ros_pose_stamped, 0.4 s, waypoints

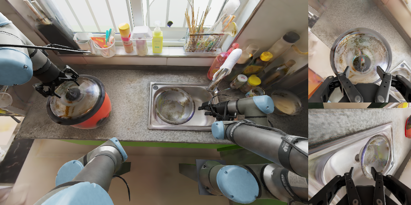R 354 -294 208, 21 51 -84, 31 78 55, 59. L 347 397 437, 0 0 -100, 72 -69 0, 88. Camera 69 -6 917, 43 2 -90, 3 -100 -1
right_pose: {position: {x: 0.3536, y: -0.2943, z: 0.2077}, orientation: {x: 0.183, y: 0.941, z: 0.279, w: 0.055}}
right_gripper: {position: 0.0595}
left_pose: {position: {x: 0.3473, y: 0.3974, z: 0.4374}, orientation: {x: 0.920, y: 0.391, z: -0.001, w: 0.002}}
left_gripper: {position: 0.0876}

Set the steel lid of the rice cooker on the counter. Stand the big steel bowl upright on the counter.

right_pose: {position: {x: 0.3578, y: -0.2812, z: 0.1841}, orientation: {x: 0.183, y: 0.941, z: 0.279, w: 0.054}}
left_pose: {position: {x: 0.3475, y: 0.3974, z: 0.4375}, orientation: {x: 0.920, y: 0.391, z: -0.001, w: 0.002}}
